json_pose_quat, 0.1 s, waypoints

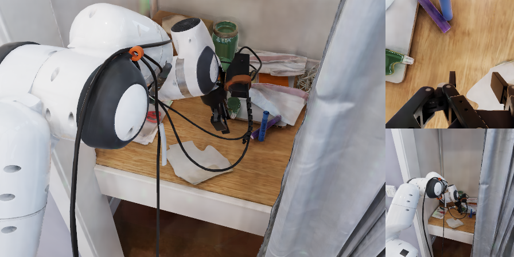R 722 51 102, 19 -27 -94, -88 -47 -5, 49. Camera 59 -275 877, 56 37 -74, 55 -83 0
{"arm": {"position": [0.722, 0.051, 0.102], "rotation": [0.066, 0.842, -0.513, 0.152], "gripper": 0.049}}

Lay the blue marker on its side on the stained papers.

{"arm": {"position": [0.751, 0.038, 0.099], "rotation": [0.101, 0.841, -0.481, 0.225]}}
